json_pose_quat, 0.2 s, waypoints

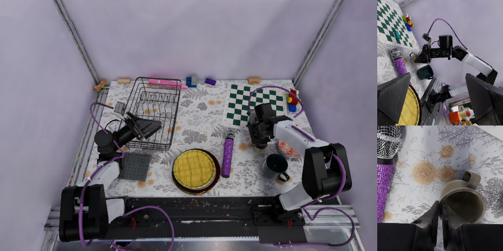R 301 -248 65, 37 7 -93, 18 -98 0, 7. L 272 166 265, 59 -79 16, -43 -13 89, 85. Camera -185 50 917, 57 0 -82, -1 -100 0
{"right": {"position": [0.301, -0.248, 0.065], "rotation": [0.016, -0.977, -0.090, -0.192], "gripper": 0.007}, "left": {"position": [0.272, 0.166, 0.265], "rotation": [0.655, 0.644, 0.064, 0.389], "gripper": 0.085}}

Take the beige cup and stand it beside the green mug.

{"right": {"position": [0.309, -0.246, 0.054], "rotation": [0.023, -0.975, -0.084, -0.205], "gripper": 0.000}, "left": {"rotation": [0.656, 0.644, 0.064, 0.388], "gripper": 0.086}}
